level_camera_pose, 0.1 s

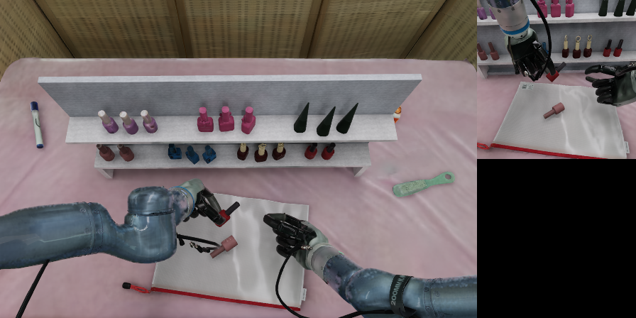R 61 738 152, -66 -6 75, 27 91 31, 25, tips -28 94 114, -47 121 133, -43 80 86, -55 81 70, -70 83 57. L -37 730 152, 78 58 -25, -29 68 68, 25, tips 5 95 116, 22 121 139, 25 80 89, 38 82 73, 54 83 61. Camera 857, 0 93 36, 100 0 0
R515684288434494575527591531025t500500500i500500500m500500500r500500500l500500500 L491682288578558475471568568025t500500500i500500500m500500500r500500500l500500500

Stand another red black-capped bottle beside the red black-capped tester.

R506682285445496583522596519023 L491682288578558475471568568000
